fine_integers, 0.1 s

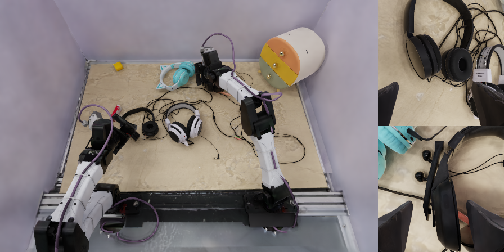R 584 -75 67, 71 15 -69, 21 -98 1, 67. L 261 266 111, 77 -1 -64, 48 -65 59, 90. Camera -161 15 954, 48 0 -88, -1 -100 0
58357,-7497,6708,-28014,-3031,-12004,6696,26124,26557,11073,23287,10605,10861,8980

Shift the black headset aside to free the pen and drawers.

58160,-7423,5787,-28008,-3025,-12027,2501,26128,26558,11079,23286,10605,10863,8980
